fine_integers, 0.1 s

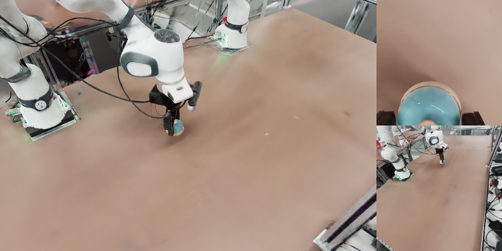R 391 368 80, 0 3 -100, 66 -75 -2, 59. Camera 964 18 796, -55 40 -73, 59 81 0
39141,36756,7987,-29168,-11015,-201,5877

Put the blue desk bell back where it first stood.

39449,40953,6349,-29116,-11850,149,1904
